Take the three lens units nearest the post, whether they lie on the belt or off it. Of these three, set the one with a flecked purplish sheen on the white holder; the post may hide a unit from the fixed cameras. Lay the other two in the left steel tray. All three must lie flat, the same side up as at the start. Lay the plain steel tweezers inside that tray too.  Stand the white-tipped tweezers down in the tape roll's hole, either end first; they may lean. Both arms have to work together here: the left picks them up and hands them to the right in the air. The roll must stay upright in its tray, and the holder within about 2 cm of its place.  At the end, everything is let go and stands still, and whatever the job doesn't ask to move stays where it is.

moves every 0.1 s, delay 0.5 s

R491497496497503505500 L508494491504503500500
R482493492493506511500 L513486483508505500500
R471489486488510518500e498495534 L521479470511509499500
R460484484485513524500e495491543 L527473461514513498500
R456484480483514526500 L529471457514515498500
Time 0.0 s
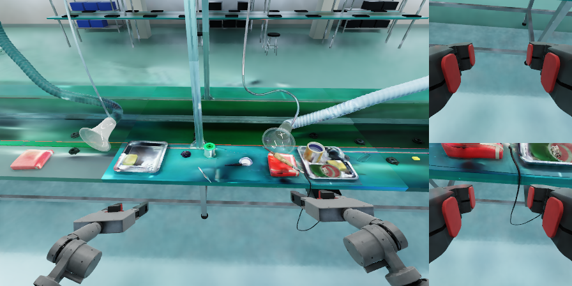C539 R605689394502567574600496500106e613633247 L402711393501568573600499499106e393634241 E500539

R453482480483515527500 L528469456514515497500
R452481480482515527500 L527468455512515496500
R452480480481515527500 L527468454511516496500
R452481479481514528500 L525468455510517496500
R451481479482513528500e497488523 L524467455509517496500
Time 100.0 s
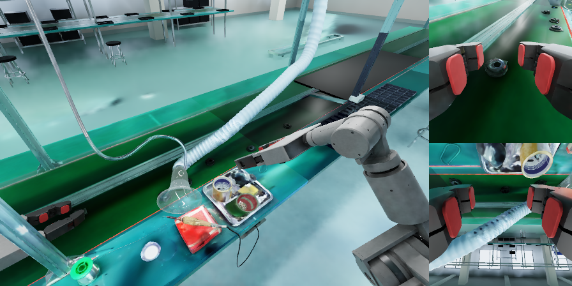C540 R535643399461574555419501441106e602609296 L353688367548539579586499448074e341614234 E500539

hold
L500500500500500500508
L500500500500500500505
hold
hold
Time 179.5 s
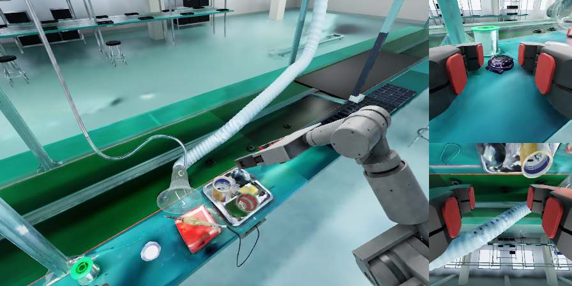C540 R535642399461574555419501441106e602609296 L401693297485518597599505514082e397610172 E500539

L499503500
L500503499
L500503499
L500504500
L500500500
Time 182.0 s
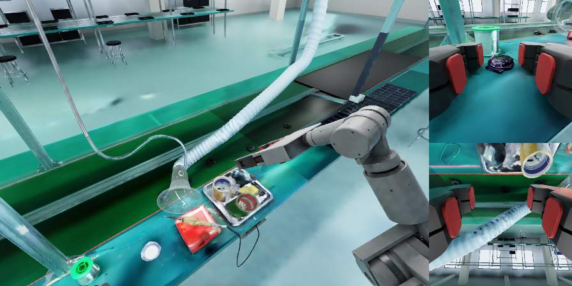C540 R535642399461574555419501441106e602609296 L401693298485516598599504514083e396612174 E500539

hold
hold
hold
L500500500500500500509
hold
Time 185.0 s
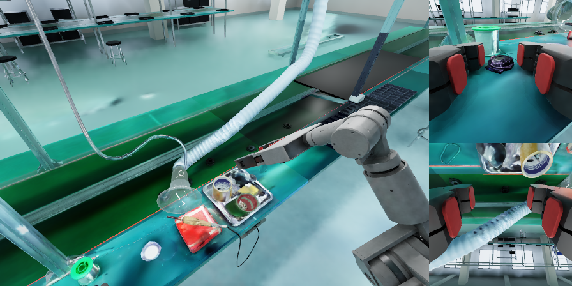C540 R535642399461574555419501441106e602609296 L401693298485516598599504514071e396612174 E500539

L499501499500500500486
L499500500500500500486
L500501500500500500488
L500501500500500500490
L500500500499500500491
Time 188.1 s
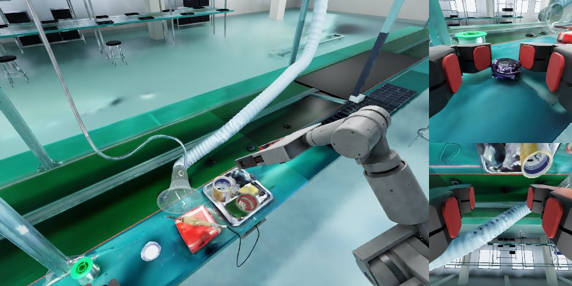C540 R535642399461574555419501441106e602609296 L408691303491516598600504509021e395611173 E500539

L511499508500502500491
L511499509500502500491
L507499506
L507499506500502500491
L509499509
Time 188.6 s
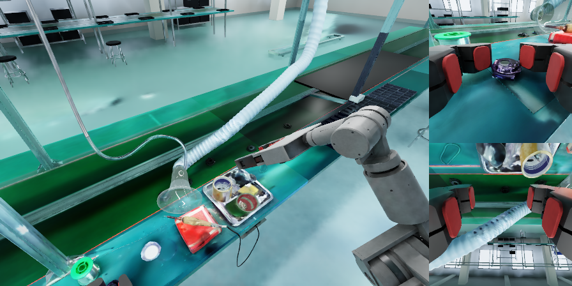C540 R535642399461574555419501441106e602609296 L414691307494516598600504505021e395613175 E500539

L511499510500502500491
L510500509500502499491
L507500506
L506499507501502500491
L508499510
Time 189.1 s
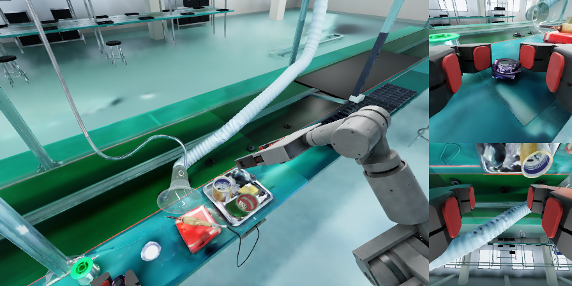C540 R535642399461574555419501441106e602609296 L418691310498517599600504502021e395614175 E500539

L509499511500502500491
L510500510
L507500507500501500491
L506499508500502500491
L507499510
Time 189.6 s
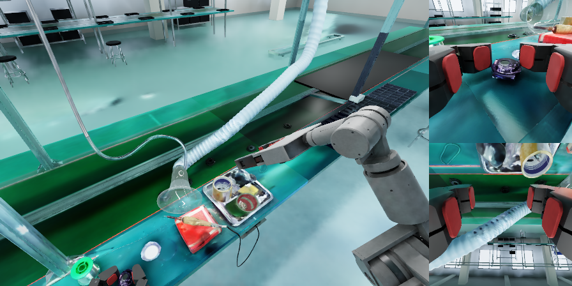C540 R535642399461574555419501441106e602609296 L423691315501516599600504498021e395615177 E500539

L508499511501502499491
L508499511501502499491
L505499507
L505500506500501500491
L505500508
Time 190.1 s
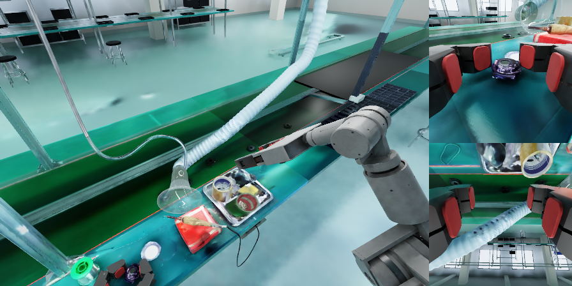C540 R535642399461574555419501441106e602609296 L428691320505517598600504495020e395617178 E500539

L505499509500502500491
L505499508
L505500507
L503500505
L503500505500501500491
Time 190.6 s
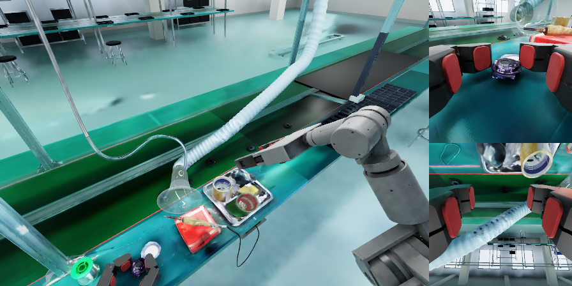C540 R535642399461574555419501441106e602609296 L431691324508516598600504492020e395619181 E500539

L503500505e494503504
L503499505500501499492
L503500505
L502500505
L502500504500501500492
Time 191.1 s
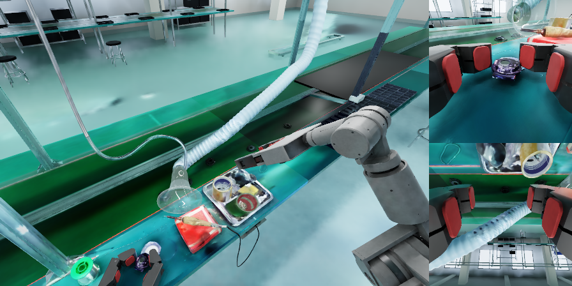C540 R535642399461574555419501441106e602609296 L434690328510516598599504490020e396620182 E500539

L502500503
L501499502
L501499503
L502499504
L502500503
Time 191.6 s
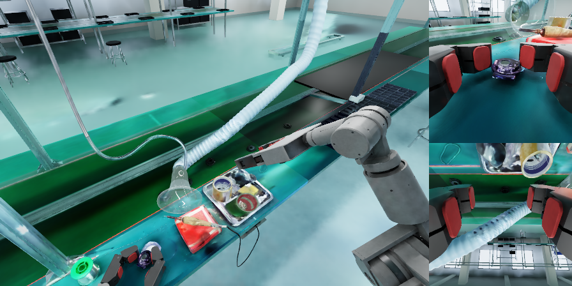C540 R535642399461574555419501441106e602609296 L435690330511517598599504488020e394622184 E500539

L502500503501501500492
L502500504
L502500504
L501499502
L501499502
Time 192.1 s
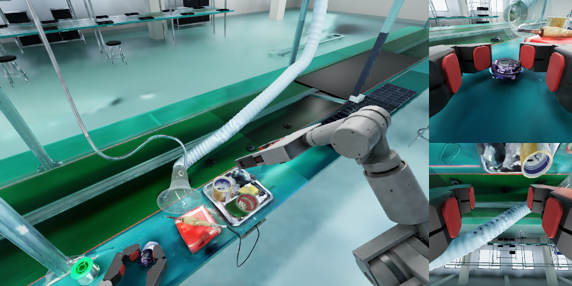C540 R535642399461574555419501441106e602609296 L436690332512517598599504487020e394622184 E500539

L502500503500501500492
L501500502
hold
hold
hold
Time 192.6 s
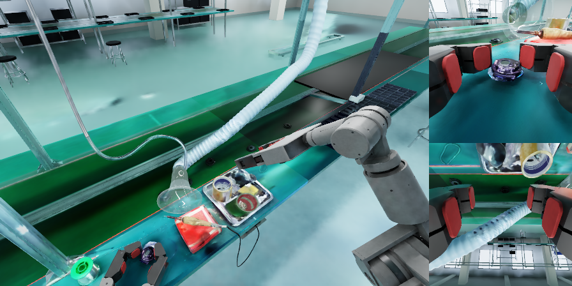C540 R535642399461574555419501441106e602609296 L437690333513516598599504486020e394623185 E500539

L499502500
L499503500
L499503500
L499502500
L498502500
L499503500
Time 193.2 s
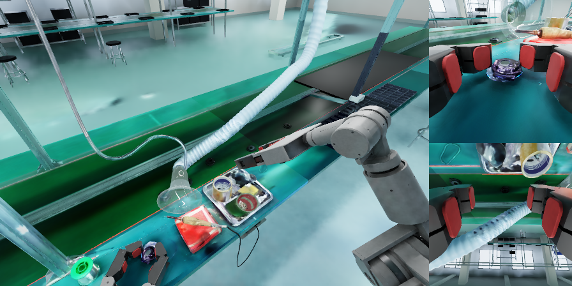C540 R535642399461574555419501441106e602609296 L437690334514516598599505485020e394623186 E500539

L500503500
hold
L500501500
L499502500
L500502500
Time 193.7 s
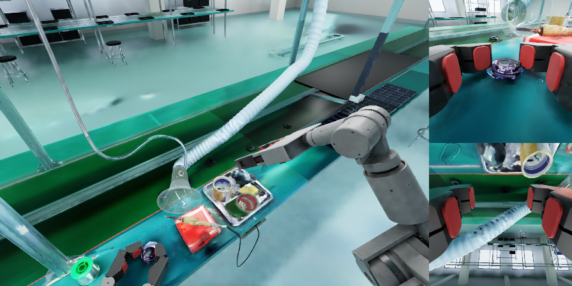C540 R535642399461574555419501441106e602609296 L437692334514516598599505485020e393624187 E500539

L500500500
L500500500
hold
hold
L500499500500500500540
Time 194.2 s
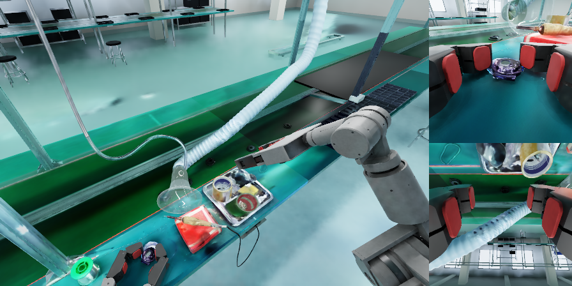C540 R535642399461574555419501441106e602609296 L437693334514516598599504485019e393625187 E500539

L500498500500500500540
L500498500500500500540
L500498500500500500540
L500499500500500500540
L500499500500500500520
L500498500500500500505
L500498500
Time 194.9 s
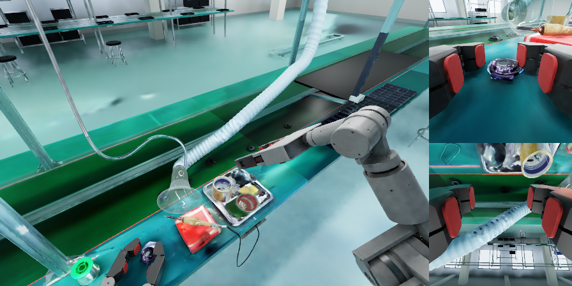C540 R535642399461574555419501441106e602609296 L437692334514515598599504485060e393625187 E500539

L500495500
L501493500
L500488499
L500483497
L500479495
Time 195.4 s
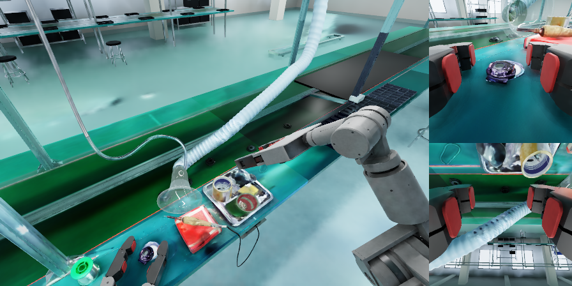C540 R535642399461574555419501441106e602609296 L437691334514516598599504485106e393624187 E500539

L499476493
L499480493
L500485494
L501493497
hold
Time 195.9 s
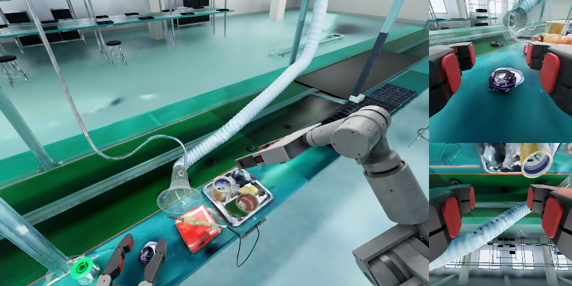C540 R535642399461574555419501441106e602609296 L436685334513516598599505486106e393621183 E500539

hold
hold
L498501496500502500460
L497503493500505500460
L497505491500507500460
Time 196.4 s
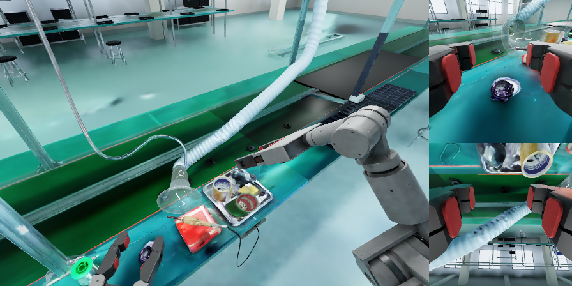C540 R535642399461574555419501441106e602609296 L436677331513516598599504486106e393616177 E500539

L496506489500508500460
L496506489500507500496
L496507490500507500500
L496507490500507500500
L496507490500507500500
L498504494500505500500
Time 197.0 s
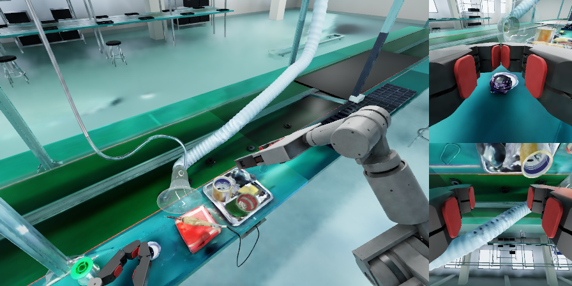C540 R535642399461574555419501441106e602609296 L436679328522516596597504478010e384615178 E500539

L498504496500503500499
L498506495500504500499e490500506
L498507495500504500499
L499506495500503500499
L499505497
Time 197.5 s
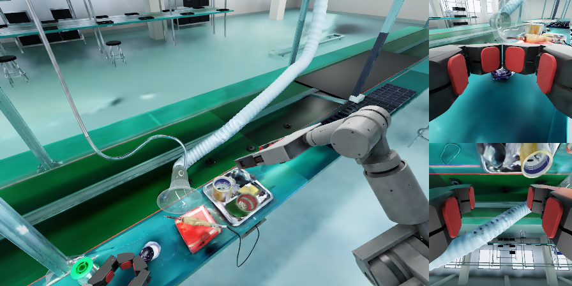C540 R535642399461574555419501441106e602609296 L433683322533517593594504466002e368613183 E500539

L499505499501501500499
L499505500
L500505500500501500499
L500504499
L500504500
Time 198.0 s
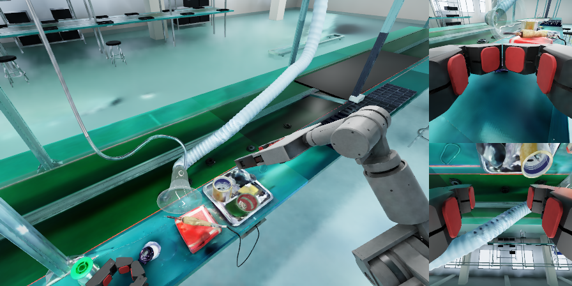C540 R535642399461574555419501441106e602609296 L432686319538517591592504460002e363613186 E500539

L500504500
L500503500
L500503500
L500503501
L500503501
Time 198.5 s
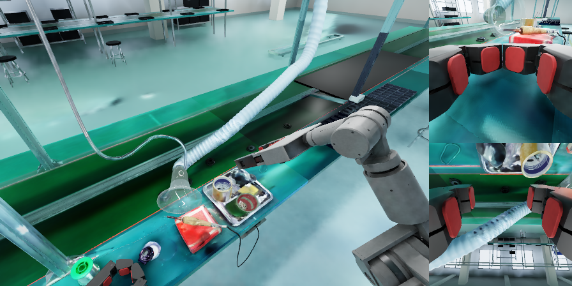C540 R535642399461574555419501441106e602609296 L432689319540516590591504459002e362614188 E500539

L500503500
L500503500
L500503500
L500504500
L500504501
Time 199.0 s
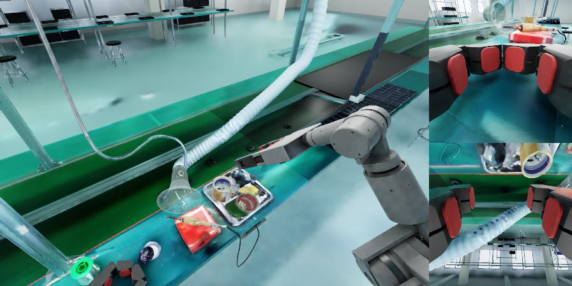C540 R535642399461574555419501441106e602609296 L432691319540516590591504459002e362616190 E500539

L500502501
hold
hold
hold
hold
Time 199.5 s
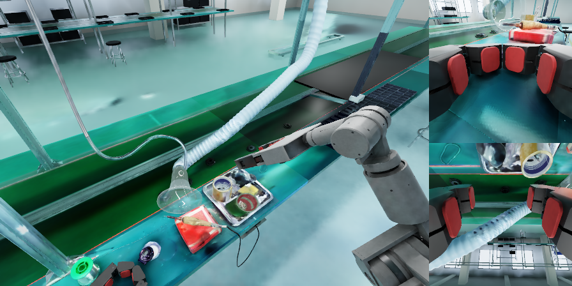C540 R535642399461574555419501441106e602609296 L432693319540517590591504459002e363617191 E500539

L502500505
L504501510
L504500512
L504500512
L503500509
L503500506
L503500505
L503500505
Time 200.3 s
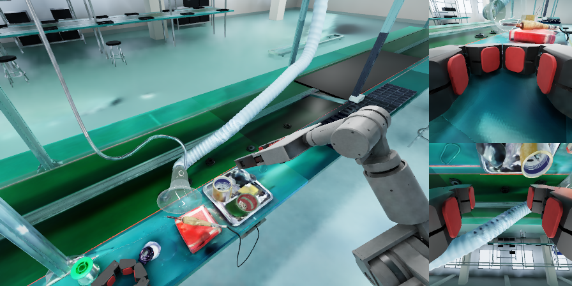C540 R535642399461574555419501441106e602609296 L433693321540516590591504459002e364618192 E500539

L503500504
L503500504
L501500502
hold
L499499498
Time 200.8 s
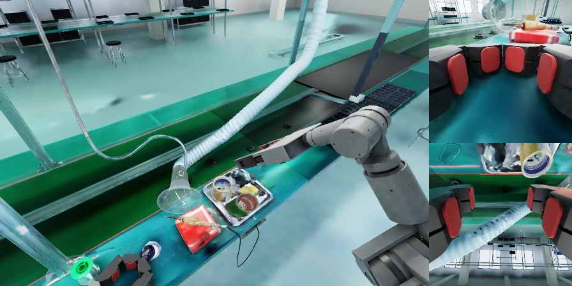C540 R535642399461574555419501441106e602609296 L435693325540516590591504459002e365620193 E500539

L498498495
L496491492
L495486490
L496478490500500500529
L496473490500500500529
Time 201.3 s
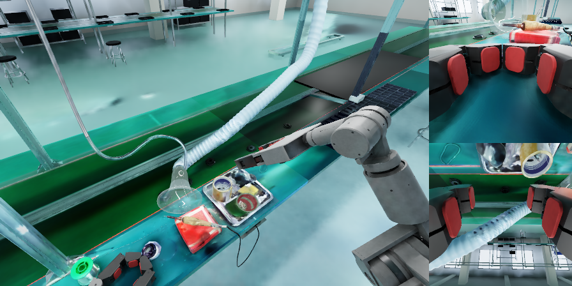C540 R535642399461574555419501441106e602609296 L436693327540516590591504459002e365620193 E500539

L497474492500501501540
L498476494499501501540
L499483497499500500540e503487486
L500490498500500500539e506493490
L500495499500500500525
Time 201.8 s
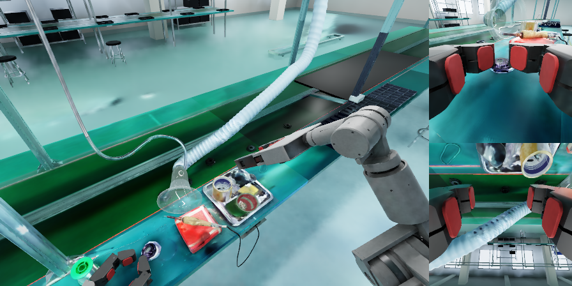C540 R535642399461574555419501441106e602609296 L434685323540515591591504459020e363615188 E500539

L500500499500500500506
hold
hold
hold
hold
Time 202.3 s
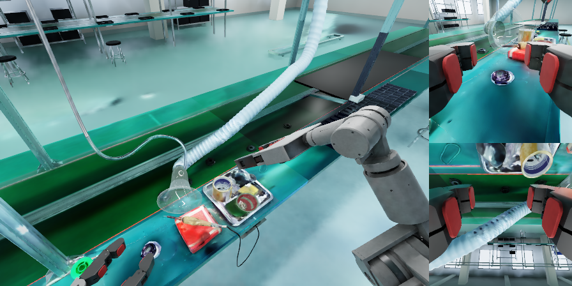C540 R535642399461574555419501441106e602609296 L433675321540516590591504458104e361607182 E500539

hold
hold
hold
hold
hold
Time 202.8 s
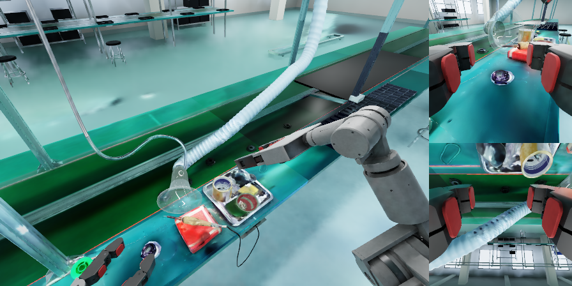C540 R535642399461574555419501441106e602609296 L433675321540516590591504458106e361607181 E500539

hold
hold
hold
hold
hold
